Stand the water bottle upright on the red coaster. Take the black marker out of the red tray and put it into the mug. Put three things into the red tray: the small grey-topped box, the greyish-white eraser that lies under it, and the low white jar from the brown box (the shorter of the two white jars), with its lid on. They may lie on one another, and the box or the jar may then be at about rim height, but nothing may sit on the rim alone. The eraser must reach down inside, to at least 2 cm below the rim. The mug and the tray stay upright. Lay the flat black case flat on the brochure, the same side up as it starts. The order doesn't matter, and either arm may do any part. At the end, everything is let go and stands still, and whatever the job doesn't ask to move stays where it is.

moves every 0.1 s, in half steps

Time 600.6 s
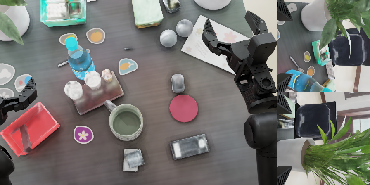C575 R558691361478526594597503522108e582688215 L418697318515559579598499483108e441691202

R480492502500496500500e501500506
R427474507504482504500e506498525
R357446507507466507500e512494547
R304434496508454505500e516488568
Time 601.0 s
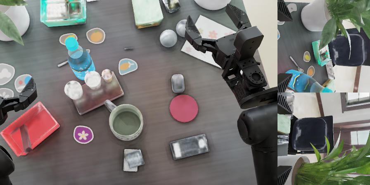C575 R538685361461522590592506538108e583687221 L418697318515559579598499483108e441691202

R270432471506442501500e519482582
R264444442504436496500e522474588
R281466418501438492500e524468589
R312494399497440486500e525464583
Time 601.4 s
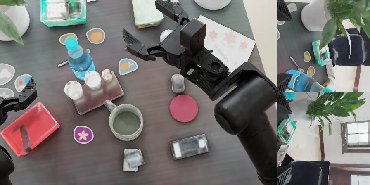C575 R491676347427523564567504574108e587682238 L418697318515559579598499483108e441691202

R353516394498446482500e524462572
R398532406498458482500e523464560
R436538428495470484500e518470544
R468528457497482490500e510480527
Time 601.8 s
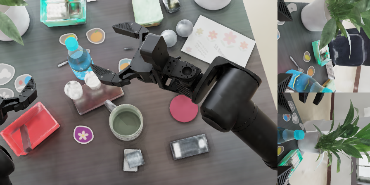C575 R472681330415533542544500590108e591676248 L418697318515559579598499483108e441691202

R489510485498492496500e505492512
R498504498
hold
hold
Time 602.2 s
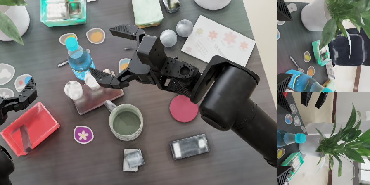C575 R471682329415534540542500591108e591675250 L418697318515559579598499483108e441691202

hold
R494504503
R486508505
R469512509500500500482
R459514512500500500482
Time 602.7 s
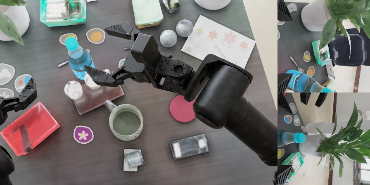C575 R467684330415534540542501591101e588675251 L418697318515559579598499483108e441691202

R453514514502500500469
R450516518502500500477
R452518516500500500477
R457516514500500500487e470486525
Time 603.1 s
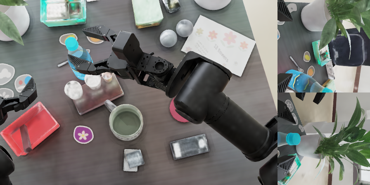C575 R459687333415534540543500590072e580675253 L418697318515559579598499483108e441691202

R463512513500500500492e480484524
R471512511
R479506506
R486506505
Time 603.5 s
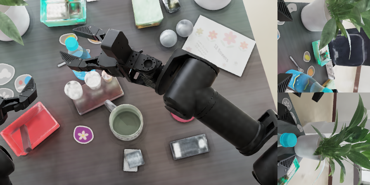C575 R452689336415534540543500590065e576673257 L418697318515559579598499483108e441691202

R492502503500498500460
R496500500500498500460e503492510
R500498500500500500460e505492509
R502502502500500498464
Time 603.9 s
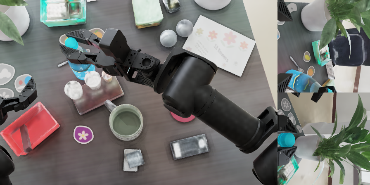C575 R451689336414534539542501591030e576672258 L418697318515559579598499483108e441691202

R502502502500500498471
R502502500500502498471
R502502500500502500471
R500486500
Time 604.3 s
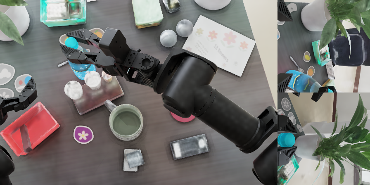C575 R452689336415534540542500591030e576672259 L418697318515559579598499483108e441691202

R500470500
R500436502
R500410504e507470533
R497398506e507464539
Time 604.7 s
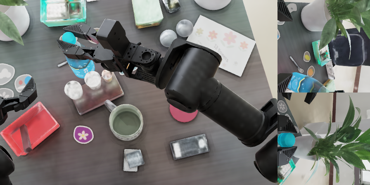C575 R452679336415535539543502590030e577669262 L418697318515559579598499483108e441691202

R500404504
R498420502
R498434504
R496462500
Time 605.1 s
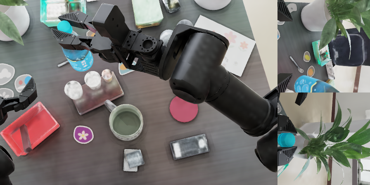C575 R452666336415535540543501590030e576664267 L418697318515559579598499483108e441691202

R496478500e505488511
R496490498e505492507
R500494502
R500496502
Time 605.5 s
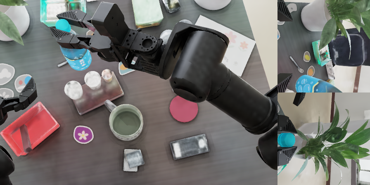C575 R452665336415535540543501591030e577663267 L418697318515559579598499483108e441691202

R500496500
R500496500
R500496500
R500496500
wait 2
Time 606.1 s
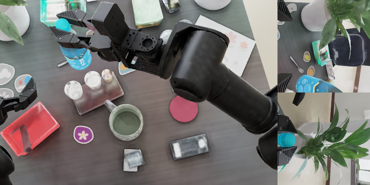C575 R452665336415534540543501590030e577663267 L418697318515559579598499483108e441691202

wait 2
R517494493502498500490
R533490487500496500490
R552488481500494500490
R562482478500492500490
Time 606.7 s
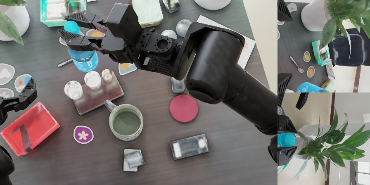C575 R459662332413534536539500592030e584663267 L418697318515559579598499483108e441691202

R558486481
R558486483500496500490
R562490476500492500490
R570488478500494498490
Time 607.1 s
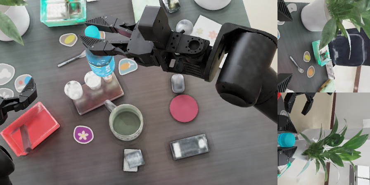C575 R470659328412534533535500594030e595661264 L418697318515559579598499483108e441691202

R545492486
R546496484500496500490
R558500475500492500490
R572498478500494500490
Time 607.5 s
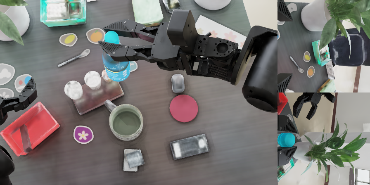C575 R482657323410534528530500595030e607659260 L418697318515559579598499483108e441691202

R547498486
R547504486500496498490
R558504475498492500490
R570504478500494500490
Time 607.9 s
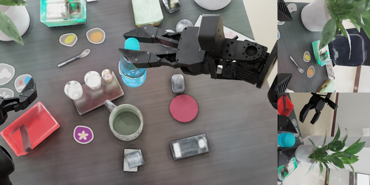C575 R493656319409534524525500597030e618656254 L418697318515559579598499483108e441691202

R548506484
R548514484498496498490
R558516475498492500490
R570520478500496498490
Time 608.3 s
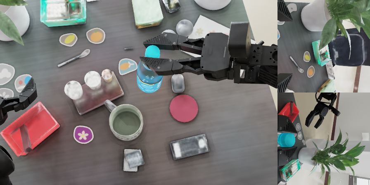C575 R504658315408533520521499598030e627651246 L418697318515559579598499483108e441691202

R543518486
R539526486498496498490
R548534478498492500490
R564548482498494498490
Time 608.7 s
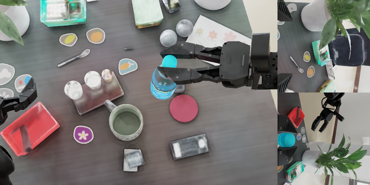C575 R513662310407533516516499599030e635646238 L418697318515559579598499483108e441691202

R541534490
R539540491496498498490
R546544484498494500490
R558558483498496498490
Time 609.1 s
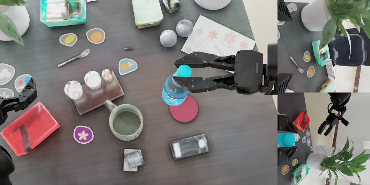C575 R522669307406533512512499599030e639642232 L418697318515559579598499483108e441691202

R539542490
R533546491498498498490
R531546489498496500490
R533550491496498498490
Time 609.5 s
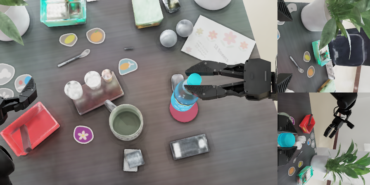C575 R528677305406534510510499599030e641640228 L418697318515559579598499483108e441691202

R521536492
R512532495
R511532495498498500490
R508530497
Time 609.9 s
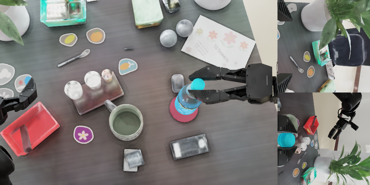C575 R531682304406534508509500600030e641641227 L418697318515559579598499483108e441691202

R504524498
R504520498
R502516498
R502516498
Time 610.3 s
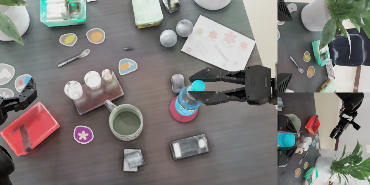C575 R531685304406534508509500600030e640643227 L418697318515559579598499483108e441691202

R500518498
R502520498
R500514498
R500508498500500500532
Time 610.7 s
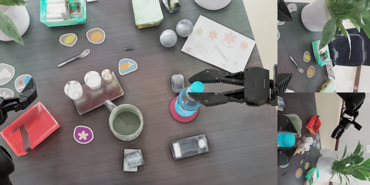C575 R532687304406534508509500600030e640644227 L418697318515559579598499483108e441691202

R500506498500500500532
R502506500498500500528
R502508500498500500511
R502508500
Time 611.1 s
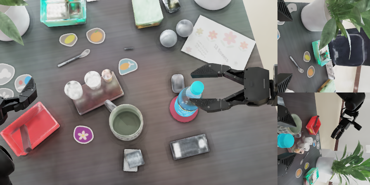C575 R532687304406534508509500600060e639644227 L418697318515559579598499483108e441691202

R502504498
hold
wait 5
R512496499
R526490498
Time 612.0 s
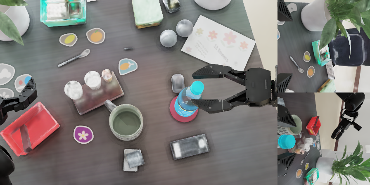C575 R533687303406534508509500600060e640642226 L418697318515559579598499483108e441691202

R545486494500500496500
R555482489
R553486469501496490505
R547494450500494482505
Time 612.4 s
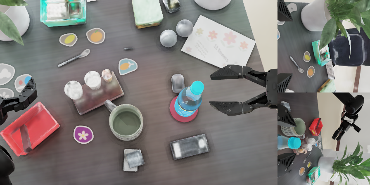C575 R543683301407536508508499600061e645628226 L418697318515559579598499483108e441691202

R528506430500488476511
R516524417499484470509
R508518438498490480506
R504526454500490478500
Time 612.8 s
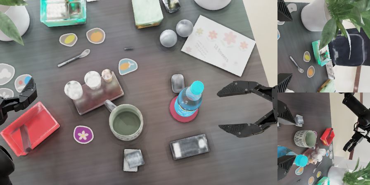C575 R547685289414550502501497600072e642598235 L418697318515559579598499483108e441691202

R502546452501488472500
R499530466502490482500
R498536480501492484500
R500560482502490478500
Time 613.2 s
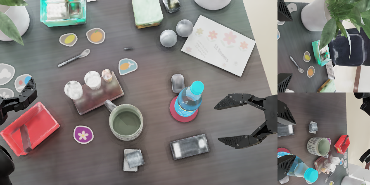C575 R548696282425566496492497600072e641595237 L418697318515559579598499483108e441691202

R494554481502490482500
R493554483502490482500
R495562484502490478500
R493558483502490482500
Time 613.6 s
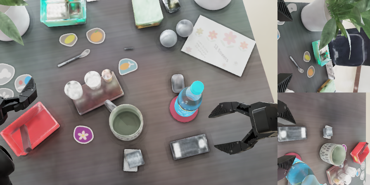C575 R549708279437577492485497599072e640600241 L418697318515559579598499483108e441691202

R493548483499492486500
R495542486499494488500
R497536488501494488500
R499530488501494490500
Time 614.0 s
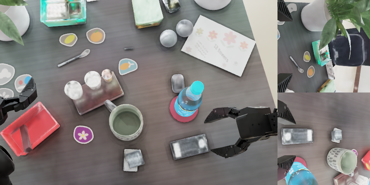C575 R548717277445583490481499598072e637602247 L418697318515559579598499483108e441691202

R497522490501494492500
R499512494
R498510496500498498500
R498512496500498496500
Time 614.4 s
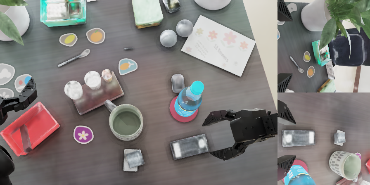C575 R548719276447584489479499598072e635602250 L418697318515559579598499483108e441691202

R500514498501498494500
R498514496500498496500
R498514496500498496500
R500510498
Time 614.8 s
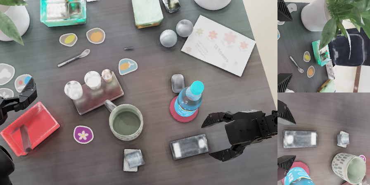C575 R548722275451586489477500597072e633602254 L418697318515559579598499483108e441691202

hold
hold
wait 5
R508500501500500498500e502500496
R530500505500500496500e518504476
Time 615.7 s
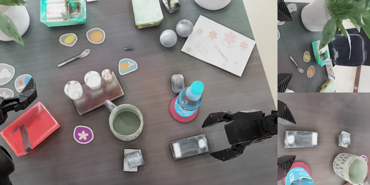C575 R550723275452587489477500597072e634602252 L418697318515559579598499483108e441691202

R556500505503502492500e537514445
R568504506503506492500e549530422
R558502499501508494500e551550408
R540506498500508498500e543572403
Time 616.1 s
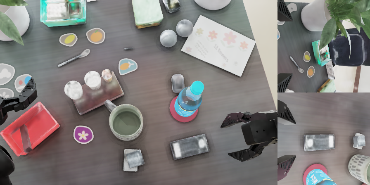C575 R564724275458590490480501598072e642610238 L418697318515559579598499483108e441691202

R507506495e530594410
R474506494499502506500e513612425
R444500499499500510500e495622445
R425496503501498512500e481616466
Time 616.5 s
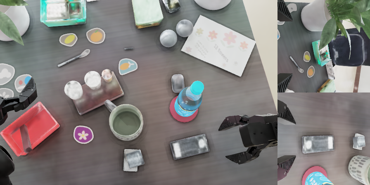C575 R560727274456589489480502598072e644631224 L418697318515559579598499483108e441691202

R419490507501494512500e473600486
R427486505501494510500e472578497
R449486507503496508500e480546502
R474492502e492518501
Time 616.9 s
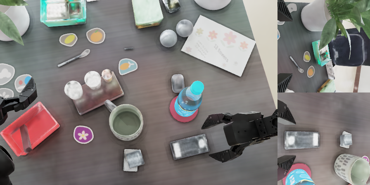C575 R549725275452587489478500597072e640644222 L418697318515559579598499483108e441691202

R492496499
R496498500
R496498500
R496498500
R496498500
R496498500
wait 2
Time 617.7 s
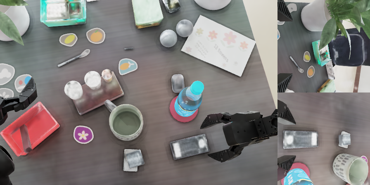C575 R548724275451586489477500597072e640645222 L418697318515559579598499483108e441691202

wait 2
R494510497
R488522497
R480538494
R474548494
